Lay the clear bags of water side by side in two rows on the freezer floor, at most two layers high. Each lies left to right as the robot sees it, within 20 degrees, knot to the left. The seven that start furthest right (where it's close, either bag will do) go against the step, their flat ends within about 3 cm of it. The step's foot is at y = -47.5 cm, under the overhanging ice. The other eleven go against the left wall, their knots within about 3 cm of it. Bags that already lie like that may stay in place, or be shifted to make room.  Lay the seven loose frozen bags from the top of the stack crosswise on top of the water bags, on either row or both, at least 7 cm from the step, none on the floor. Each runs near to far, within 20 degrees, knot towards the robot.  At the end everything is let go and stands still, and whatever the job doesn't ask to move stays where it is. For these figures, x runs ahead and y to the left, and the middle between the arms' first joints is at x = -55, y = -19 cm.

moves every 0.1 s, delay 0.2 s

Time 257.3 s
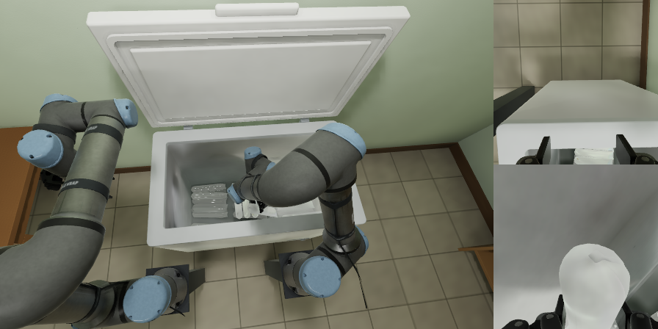C567 R524781303517577438432555550047 L391699305500600500489500599064

R493502496
R497501498
hold
hold
hold
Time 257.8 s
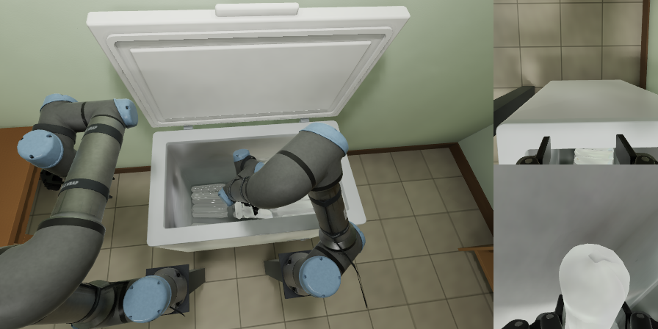C567 R521782301520575437432557546047 L391699305500600500489500599064

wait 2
R496505506501499501490
R483520521503493505490
R465544542505485510490
R443572565508475516490
R423600583511465521490
R435585569510470518490
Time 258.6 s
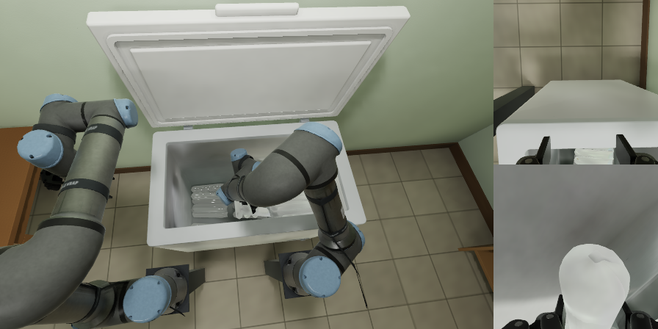C567 R516788307521577440426552542047 L391699305500600500489500599064

R426603574511465519490
R446578553509474514490
R437597559510468516490
R431614561512463517490
R444594549510470514490
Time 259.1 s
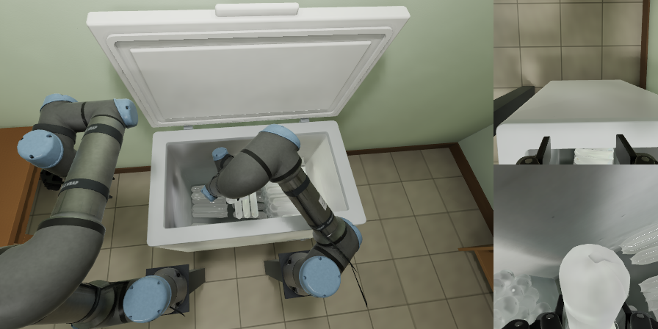C567 R495816328522587456407533518047 L391699305500600500489500599064

R441604548511467514490
R446603542511467513490
R450599537510468512490
R461581529509474510490
R474556519506482506490
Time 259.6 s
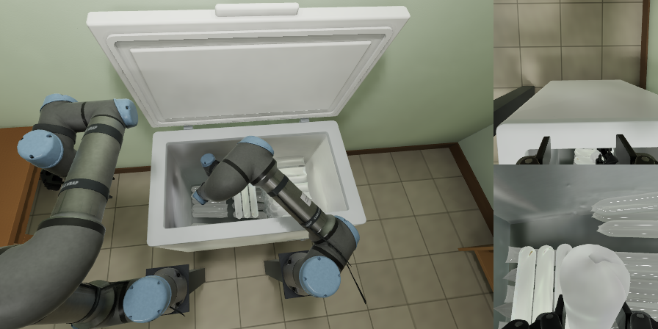C567 R479844342521594472402519490047 L391699305500600500489500599064

R485533511504489504490
R492517505502494502490
R496508502501497501490
R498504501
R499502501
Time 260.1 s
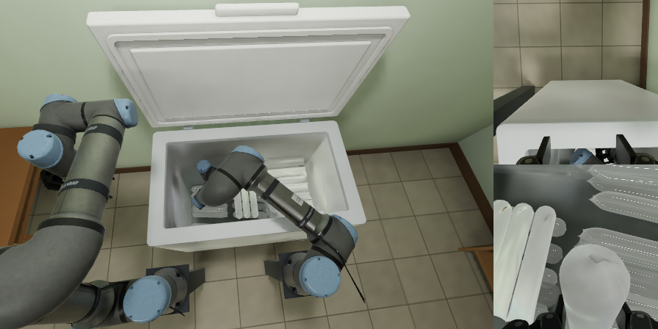C567 R471861348518596481405513473047 L391699305500600500489500599064

hold
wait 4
R500505500
R499511500
R499516501
R499520501
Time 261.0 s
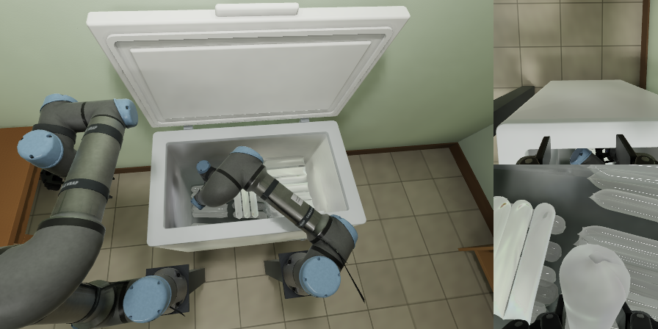C567 R471862348518597482405513472047 L391699305500600500489500599064

R500520496499501499490
R501519491498502498490
R501516488498502498490
R501514484497502497490
R502514482497502497490
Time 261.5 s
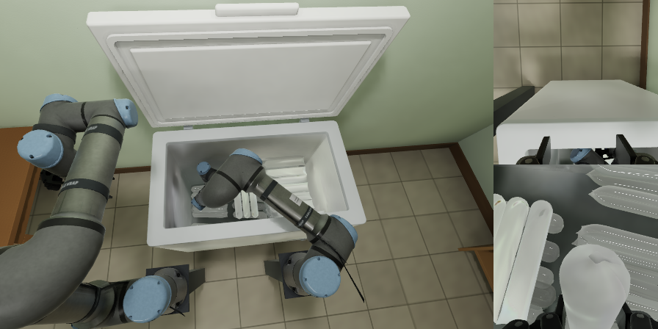C567 R471868347519596481405514473047 L391699305500600500489500599064

R503513483497502497490
R503514483497503497490
R503515483497503497490
R503516484497503497490
R503517483497503497490
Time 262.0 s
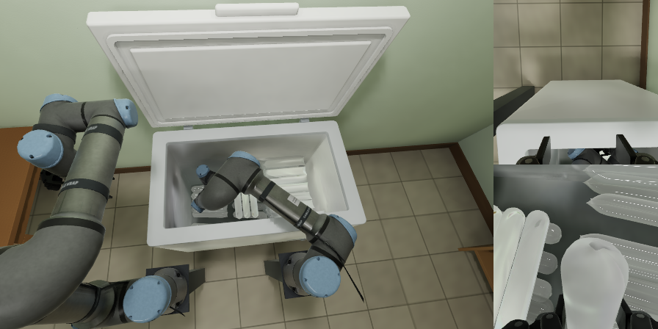C567 R471872343521595478405516475047 L391699305500600500489500599064

R503517483496503497490
R502517483496503497490
R502518484496504497490
R502519485496504497490
R502519486496504497490
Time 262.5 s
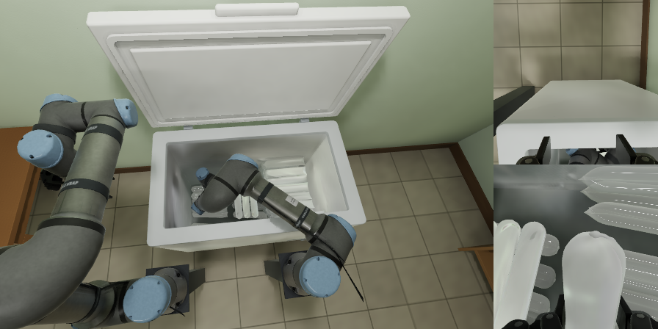C567 R472876338523594475404517477047 L391699305500600500489500599064

R502520486496504498490
R502520486496504498490
R502520487497504498490
R502520488497504498490
R502521488497504498490
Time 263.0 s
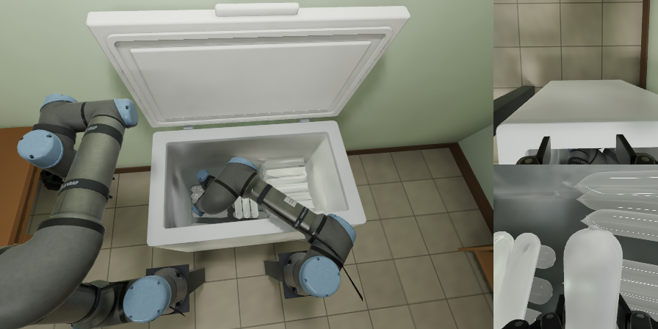C567 R472882334525592470404519480047 L391699305500600500489500599064

R502520489496504498490
R501521490496504498490
R501522490496504498490
R501521491496504498490
R501522492496504499490
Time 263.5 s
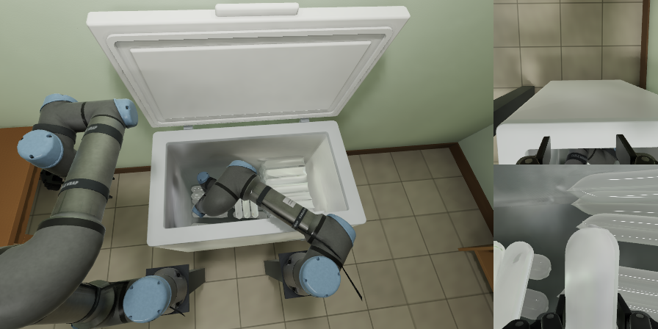C567 R472888331525590466404520483046 L391699305500600500489500599064

R502522492496504499490
R502521494496504499490
R502518495497504499490
R502515496497503499490
R501513496498503499490
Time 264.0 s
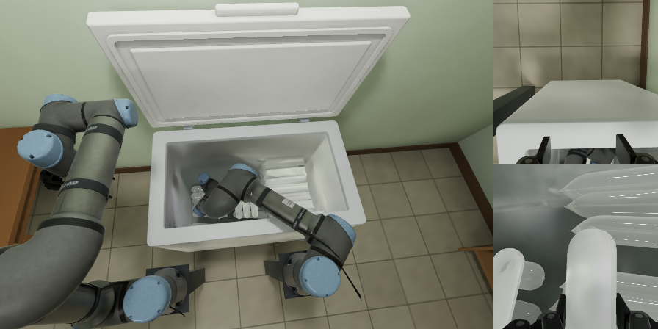C567 R472894329525589462403521486045 L391699305500600500489500599064

R501511497498502499490
R501508498499502500514
R501505498499501500512
R501503499499501500512
R501502499499501500512
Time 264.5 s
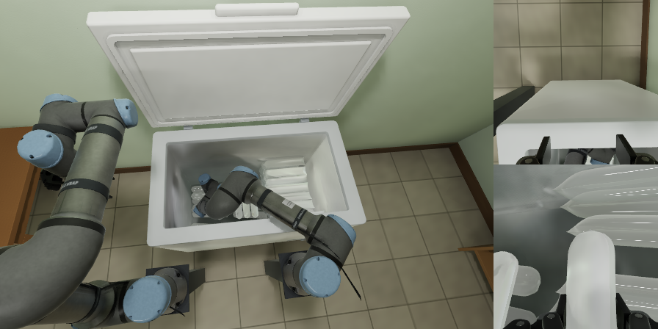C567 R473898328525588459403522488045 L391699305500600500489500599064

R501501499499501500512
hold
hold
hold
hold
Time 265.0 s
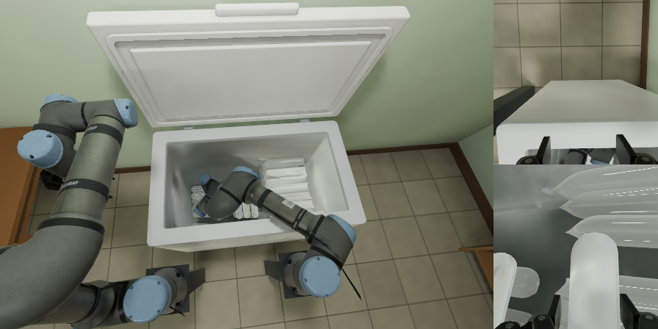C567 R473899327524588458403521488057 L391699305500600500489500599064

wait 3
R498495503
R497489506
R495484508
R493479511
R494482509
R494481510
R494481510
R493479511
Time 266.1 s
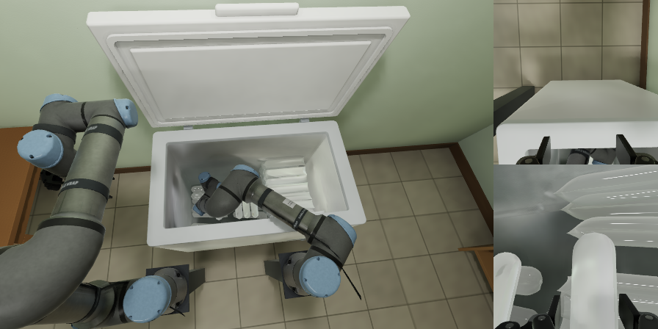C567 R472895329524587458403522489057 L391699305500600500489500599064

R493478511
R493477512
R493477512
R493476512
R493480510
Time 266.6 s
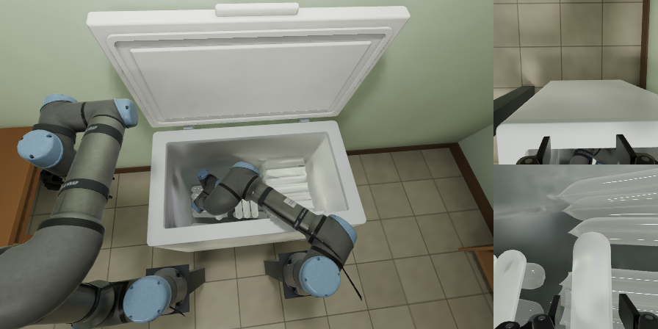C567 R471889332524587458403522489057 L391699305500600500489500599064

R493480510501499500460
R493480510501499500460
R495484508501499500460
R496489506
R497493504500500500460
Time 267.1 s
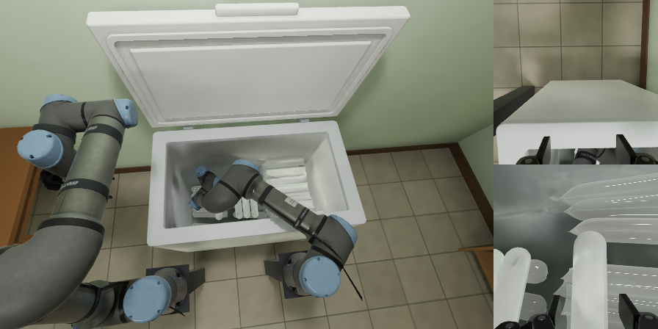C567 R469883335525588458403522488047 L391699305500600500489500599064

R498495503500500500468
R498497502500500500483
R498497503500500501484
R498498502500500501490
R498498502
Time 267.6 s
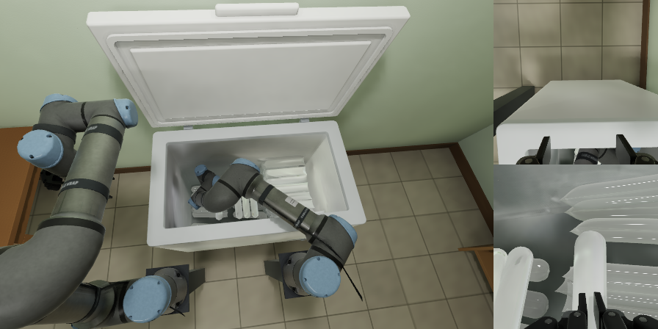C567 R468882335525587458403522488003 L391699305500600500489500599064

hold
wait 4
R502500499500501499500
R507496499501503497500
R513490499502506493500
R522483499503510489500
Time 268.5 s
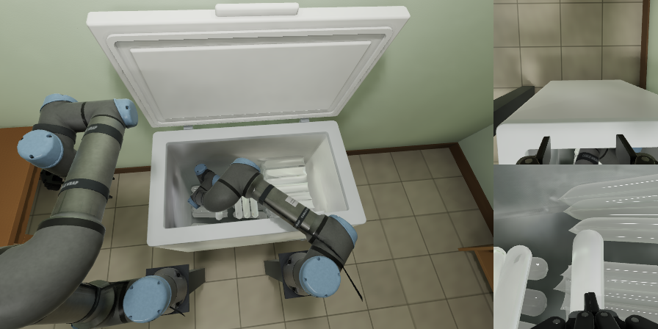C567 R468881336524588458403521489000 L391699305500600500489500599064

R531474499504515485500
R540466498506519482500
R548458496507522478500
R556451494509525475500
R564444491511528472500
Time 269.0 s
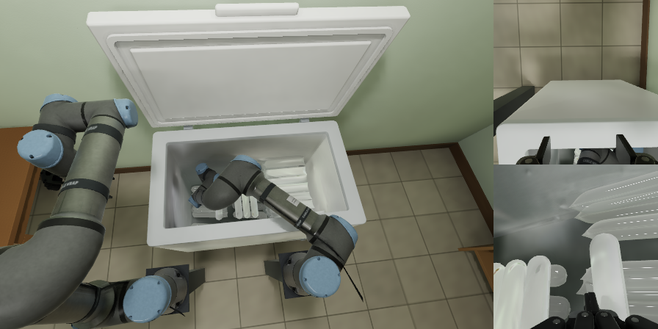C567 R476874335530586458406535503000 L391699305500600500489500599064

R571438488512529469500
R577432485514531467500
R582427482515531466500
R586424479517531465500
R589422476518530465500
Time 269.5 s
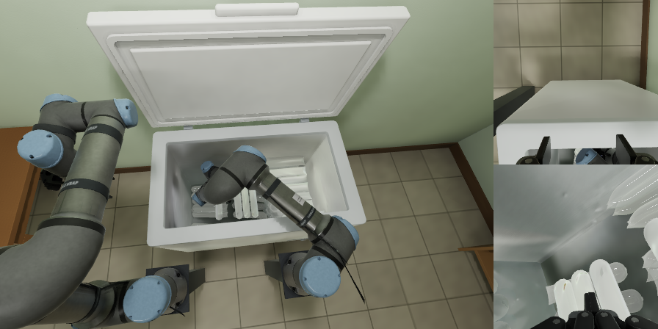C567 R494858333542580457424557532000 L391699305500600500489500599064

R590421473519529465500
R589421471519527465500
R588423469519525467500
R584426468519523468500
R580430468519521470500
